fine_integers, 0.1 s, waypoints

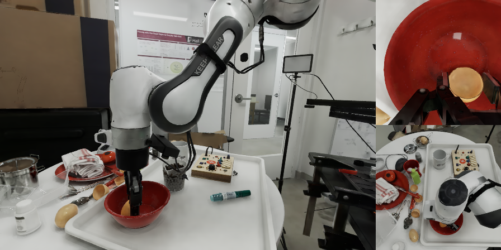R 638 160 38, 0 0 -100, -74 67 0, 42. Camera 350 484 336, 39 -90 -19, -91 -41 2
63846,15981,3794,-12666,28735,57,4235

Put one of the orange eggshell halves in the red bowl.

63766,16009,3962,-12606,28799,111,316
